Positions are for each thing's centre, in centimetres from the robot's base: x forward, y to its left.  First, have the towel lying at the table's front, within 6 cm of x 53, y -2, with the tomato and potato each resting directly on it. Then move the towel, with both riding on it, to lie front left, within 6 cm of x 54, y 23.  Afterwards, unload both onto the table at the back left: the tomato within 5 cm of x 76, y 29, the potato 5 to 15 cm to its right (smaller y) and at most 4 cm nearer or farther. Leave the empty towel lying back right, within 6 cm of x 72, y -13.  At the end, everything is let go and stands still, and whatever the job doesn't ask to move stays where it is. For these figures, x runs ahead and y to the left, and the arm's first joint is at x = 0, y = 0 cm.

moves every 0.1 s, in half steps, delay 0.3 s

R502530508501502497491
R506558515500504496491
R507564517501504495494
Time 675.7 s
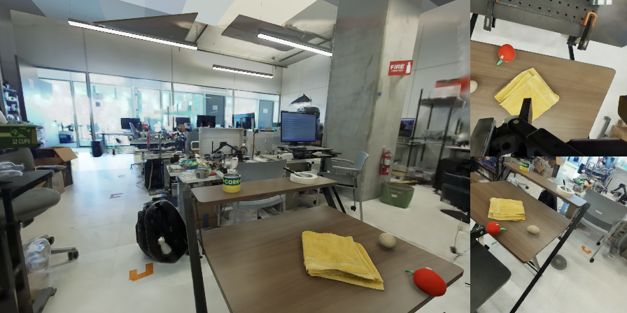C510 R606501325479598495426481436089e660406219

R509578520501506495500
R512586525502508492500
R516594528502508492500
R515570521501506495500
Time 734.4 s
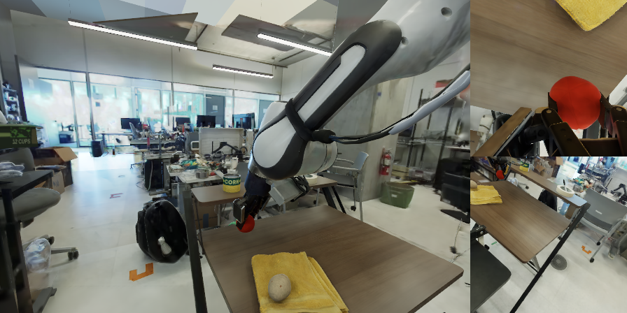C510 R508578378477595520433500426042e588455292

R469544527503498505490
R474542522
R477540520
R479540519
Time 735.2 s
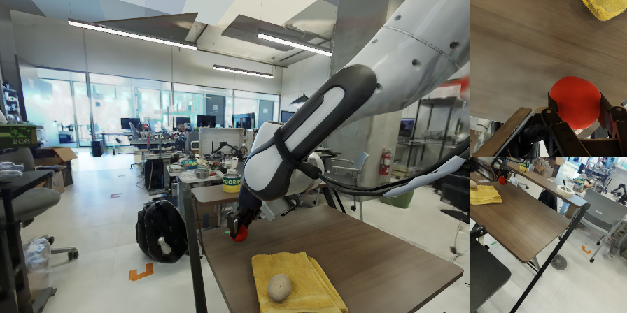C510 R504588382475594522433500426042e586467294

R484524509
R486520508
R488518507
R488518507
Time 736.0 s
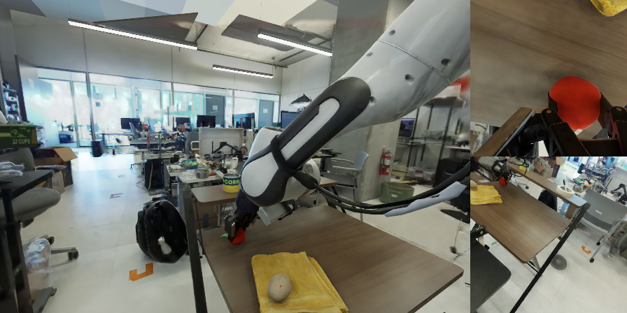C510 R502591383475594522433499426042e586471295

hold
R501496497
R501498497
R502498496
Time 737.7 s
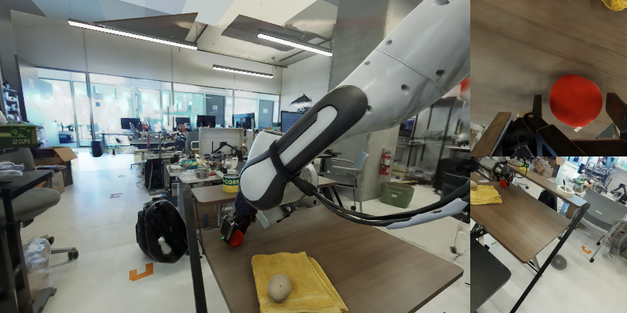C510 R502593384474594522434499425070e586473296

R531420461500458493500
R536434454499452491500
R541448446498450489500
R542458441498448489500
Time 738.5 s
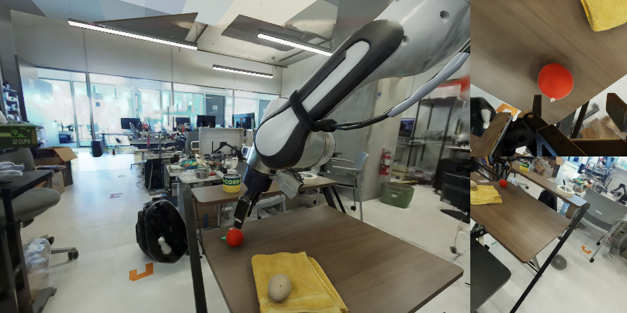C510 R507574376473595514464503407070e594453296

R541488432499450491500
R541490435499450491500
R540492437499450491500
R541494439499450491500
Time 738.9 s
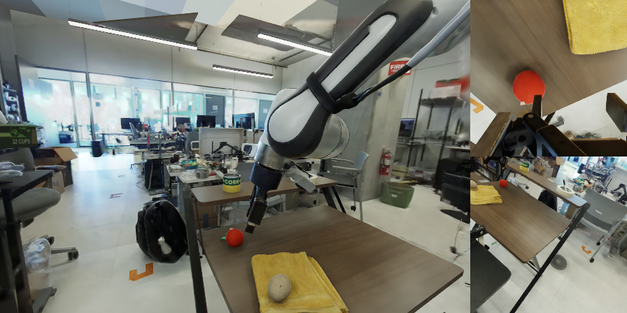C510 R511572366475597506491504400070e599445296

R539494440499450491500
R538496441500450493500
R536500442500450493500
R537502444500452493500
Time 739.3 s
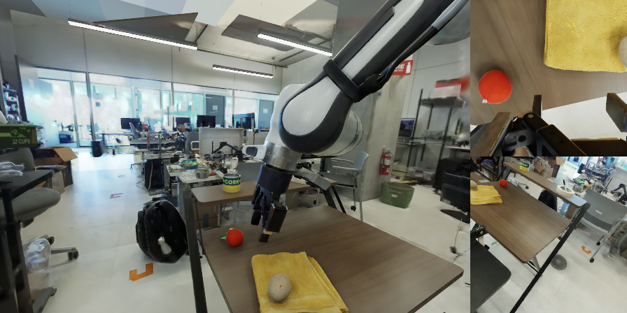C510 R516572356479598499519503402070e603440295

R533510446502452492500
R533514449502452492500
R526528453500456493500
R521538460501462495500
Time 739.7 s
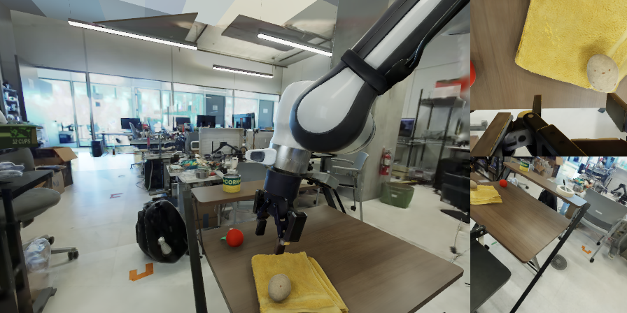C510 R521572346484599494545502411070e606437294

R515534475501472497500
R506538490500486500500
R497540502
R491542508
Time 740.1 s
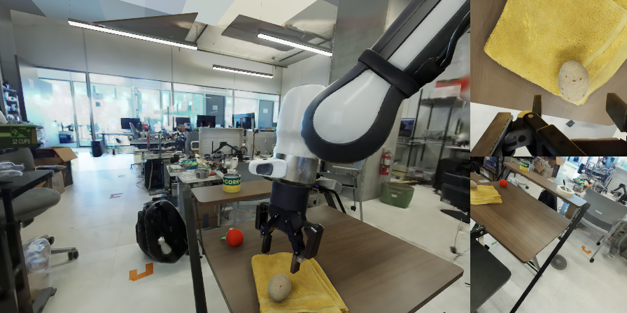C510 R525576337491599491565499424070e606436294

R486542512
R483540515503504505500
R481536518505504504500
R480534521505504504500
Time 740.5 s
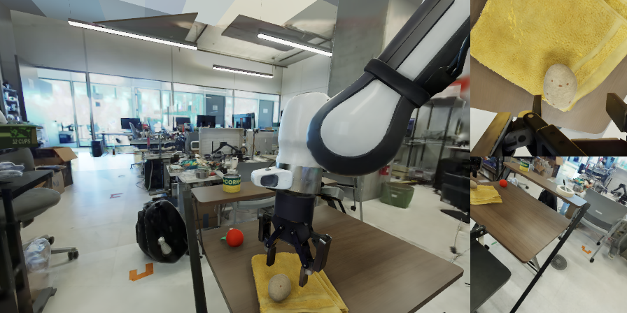C510 R527580333493599489569497428070e606437294

R481534523505504504500
R479532524505506504500
R478528526505506504500
R479524528505506504500
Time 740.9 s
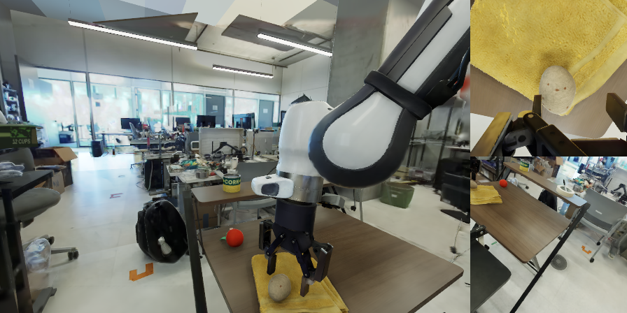C510 R527584332493599489570496429070e605439296

R479520528506506503500
R480516530506506503500
R480516530506506503500
R480516530506506503500
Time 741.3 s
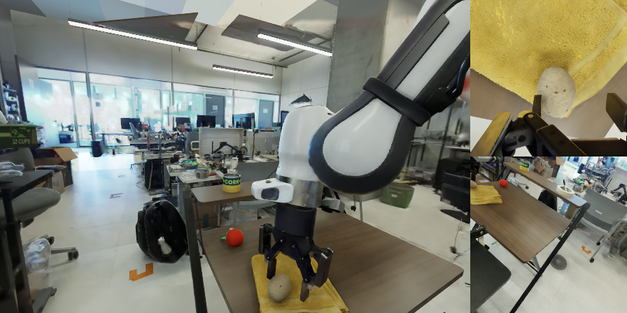C510 R527586331493599488570496429070e605440296

R484516523505506504500
R487512514
R492508507
hold
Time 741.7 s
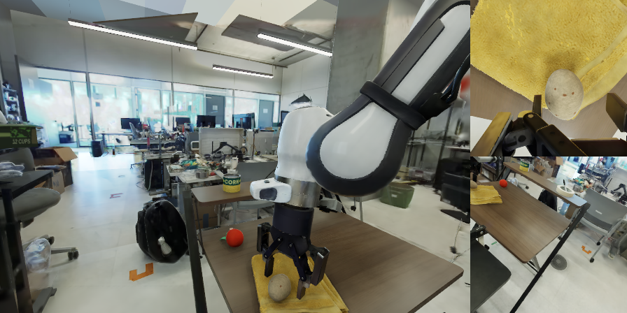C510 R526586334492599490570498428070e604441296

hold
R502494499
R503494498
R502496496
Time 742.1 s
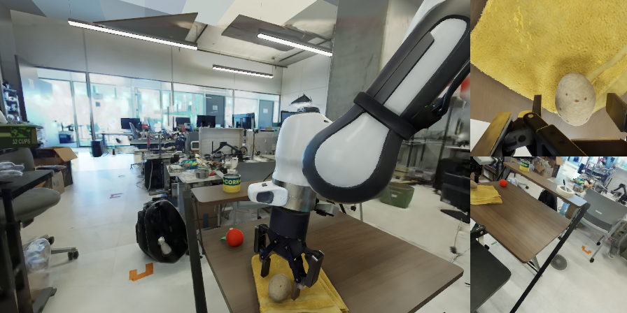C510 R525588335491599491568500427070e603443297

R502496496
R502496496
R502496496
R502496496
R502496496
R502496496499500498460
R502496496499500498460
R502494496499500498460
R505496497499500498460
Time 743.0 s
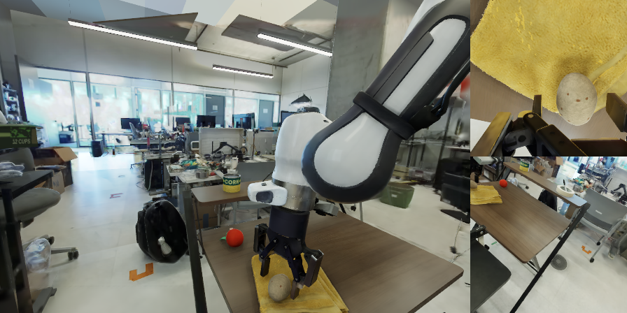C510 R524588336491599491568500427068e603443297

R505496497499500498460
R505498497499500498465
R505498497499500498469
R505498497499500498469
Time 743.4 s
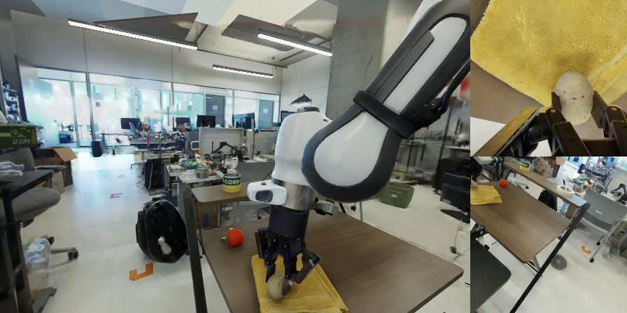C510 R524588336491599491568500427034e602443297

R503500498499500498469
hold
hold
hold
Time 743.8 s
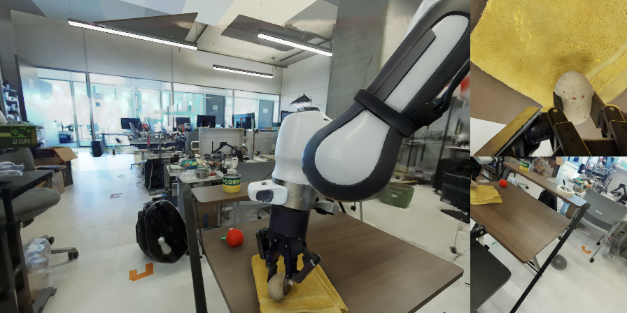C510 R525588335491599491568499427032e603443297

R502466511
R505434520
R507424540499518503490
R506426554500534504490
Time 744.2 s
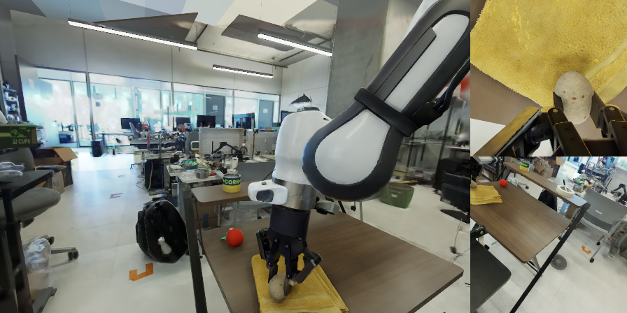C510 R525587335492599491568499427032e603442296

R507448563499546505490
R507470568499552505490
R504488571498554504490
R500498579499554505490
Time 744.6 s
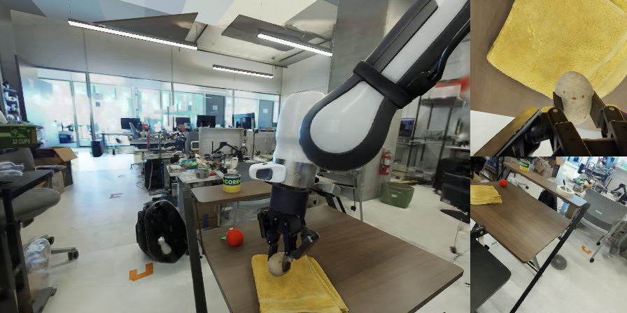C510 R525577341490599493561500421032e605437295

R493502583499554505490
R487508586500556507490
R484514588500556507490
R482520589501556506490
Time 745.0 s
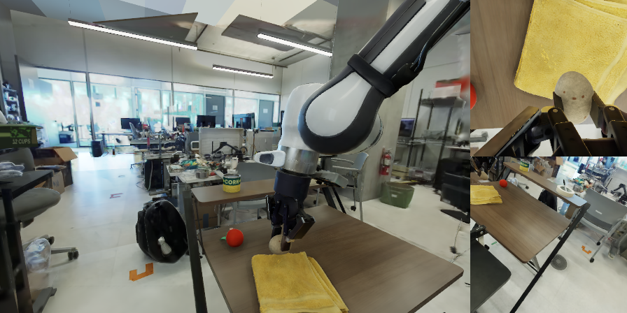C510 R528573351487599495537500407032e607436294

R481522590501554506490
R479524591501554506490
R478526594501556506490
R479528595501556506490
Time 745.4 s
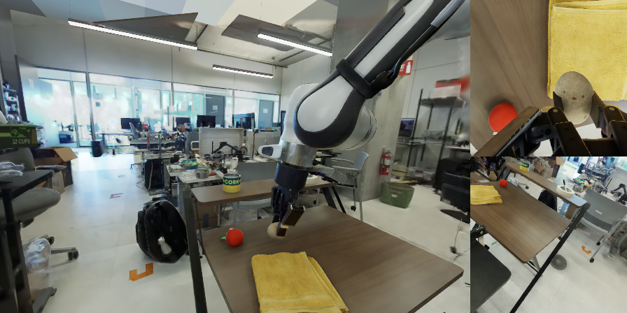C510 R529571360485599499512500401032e606437295

R481532594501556506490
R480536593500554504490
R480546588500554504490
R478556586500554504490
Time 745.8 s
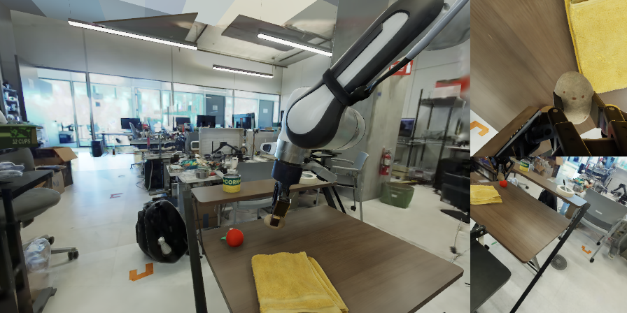C510 R528571372483599503484501401032e604441297

R477572576500546504490
R477582564499536503490
R477582552501528502490
R482568541501518502490
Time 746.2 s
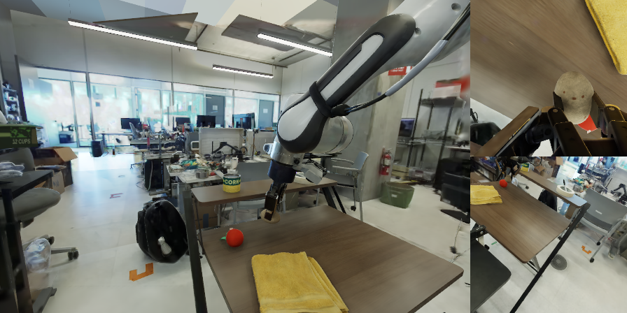C510 R528574385483598509453500412032e600449299

R483562531501510502490
R485556525
R487552521
R488550519
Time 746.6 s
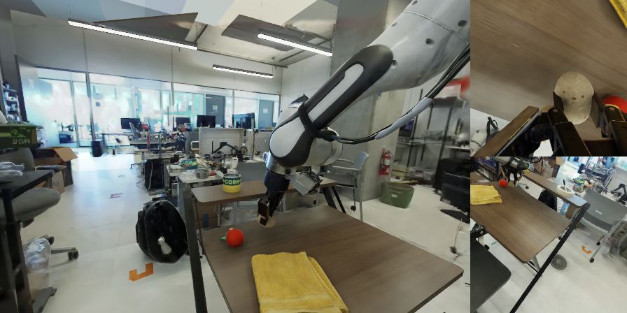C510 R526582390483598511441499419032e597458301

R491548517
R490546515
R492546514
R492546514
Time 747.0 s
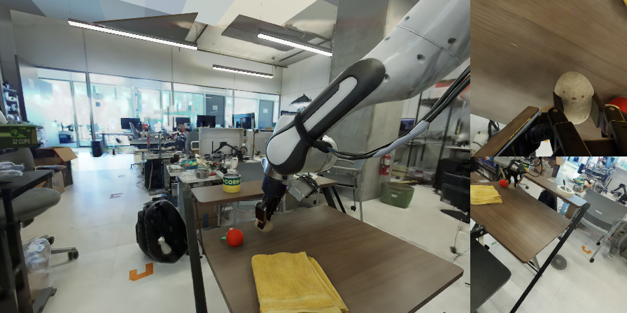C510 R525586392483598512440499420032e596463302

R494540513
R494534510
R496530509
R498526508
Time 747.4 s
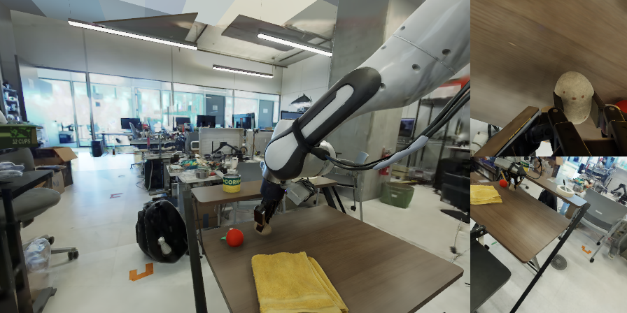C510 R524588392483598512440499420032e595466303

R500526507
R500526507
R500524507
R499518505
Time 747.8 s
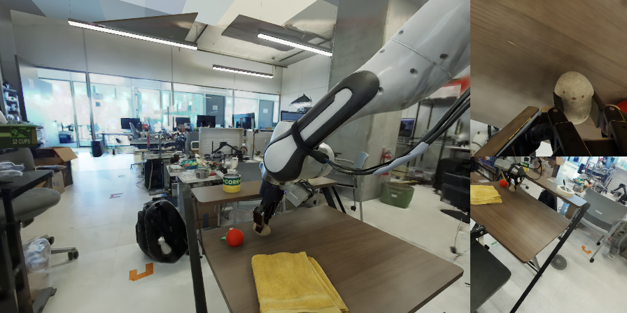C510 R524589393483598512440499420032e595467303

R498508504
hold
R500496500
R502496499
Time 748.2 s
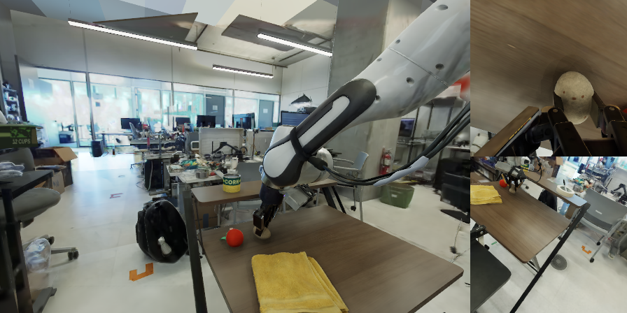C510 R524592393483598512440499420032e595470303

R503498498
R503498498
R502498496
R502498496
